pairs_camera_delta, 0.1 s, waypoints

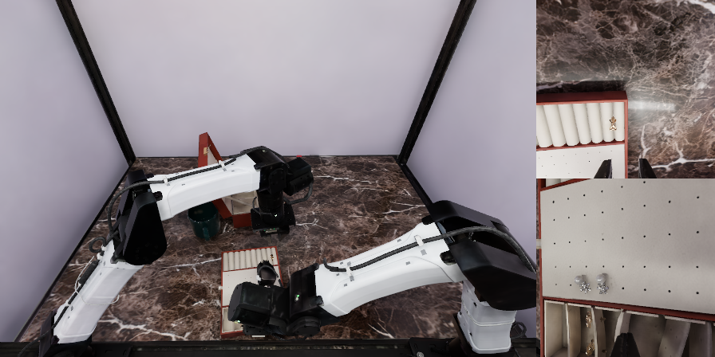R -29 313 596, -36 43 83, 93 18 31, 2. L 17 154 679, 8 73 68, 99 -15 5, 21. Camera 652, 0 -76 -65

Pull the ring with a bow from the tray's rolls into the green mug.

R: position x=+1 y=+3 z=+1 rotation rx=-0.4 ry=+0.5 rz=-0.3 grip=-2 | L: position x=-4 y=+34 z=+15 rotation rx=-2.3 ry=-2.4 rz=+2.4 grip=+1
